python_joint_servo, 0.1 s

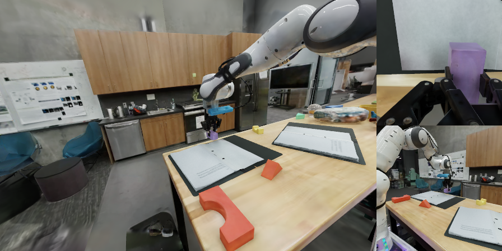R joints -6 31 6 -88 -4 121 12, 701 -13 69, 0 0 -100, 18 98 0, 31. Camera 152 499 369, 81 -51 -30, -56 -82 -10
arm.servo_j([-0.098, 0.549, 0.096, -1.535, -0.077, 2.104, 0.202])
arm.gripper.move(0.031)

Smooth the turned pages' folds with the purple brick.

arm.servo_j([-0.156, 0.420, 0.085, -1.704, -0.057, 2.145, 0.137])
arm.gripper.move(0.000)
